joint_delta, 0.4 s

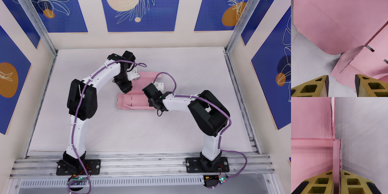R joints 42 107 59 -13 25 37, 361 -83 24, 60 -3 -80, -2 -100 2, 6. L joints -28 127 110 -68 -2 27, 403 101 72, 9 0 -100, -80 -60 -8, 34. Camera -179 -11 955, 51 -1 -86, -2 -100 0

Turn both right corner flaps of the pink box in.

R500500500500500500494 L498496436568499495501
